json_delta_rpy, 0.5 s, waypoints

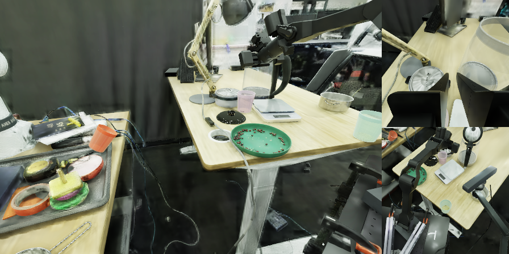R 594 130 187, 84 9 -53, 11 -99 1, 13. Camera -156 554 337, 86 -18 -48, -21 -98 -2

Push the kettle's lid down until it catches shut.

{"arm": {"position": {"x": -29.0, "y": -98.3, "z": 99.0}, "rotation": {"roll": 1.0, "pitch": -9.5, "yaw": -3.1}, "grip": 0.11}}
